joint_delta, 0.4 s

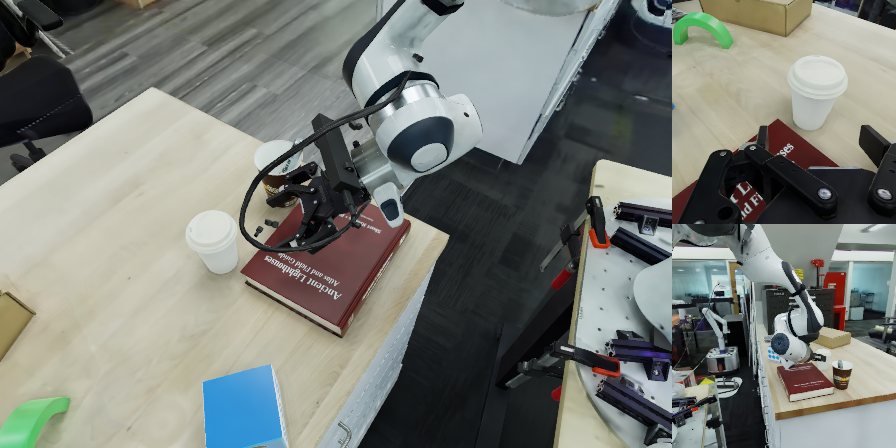R joints 3 28 7 -124 139 144 17, 639 167 97, 70 53 -48, 61 -79 2, 88. Camera 375 510 659, 24 -55 -80, -91 -40 0

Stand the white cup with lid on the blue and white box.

R505563495554566446455500
